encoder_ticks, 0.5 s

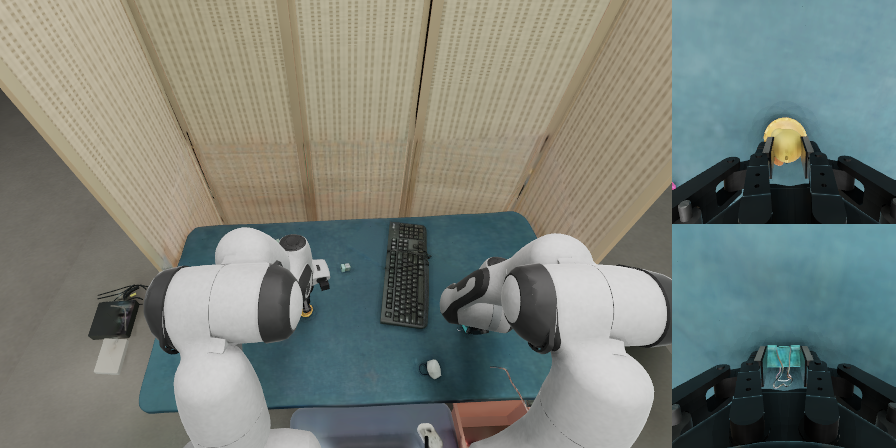R joints 1 16 -6 -150 8 166 20, 426 -301 24, 0 0 -100, -98 -21 0, 29. L joints 5 15 -7 -142 5 157 20, 472 224 57, 0 0 -100, -95 -31 0, 24. Camera -76 73 1077, 66 4 -75, 3 -100 -3
2061,2234,1979,345,2138,3938,2275,29,2106,2224,1963,430,2110,3837,2273,24

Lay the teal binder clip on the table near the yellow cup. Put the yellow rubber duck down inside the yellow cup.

2061,2240,1978,346,2136,3941,2274,0,2111,2220,1957,428,2107,3836,2274,0
